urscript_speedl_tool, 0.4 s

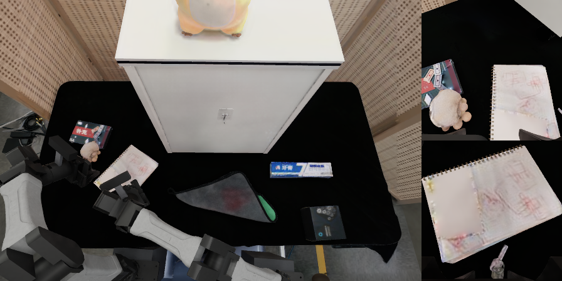R -261 876 99, -26 84 48, 87 -1 50, 44. L -421 798 206, 45 70 55, 80 -5 -60, 74. Camera 901, 1 93 37, 100 -1 0

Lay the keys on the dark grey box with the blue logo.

speedl(in_tool([-0.011, 0.000, 0.022, 0.00, 0.00, 0.00]), a=5) # right
rq_move(103) # right
speedl(in_tool([0.000, 0.000, 0.000, 0.00, 0.00, 0.00]), a=5) # left
rq_move(0) # left
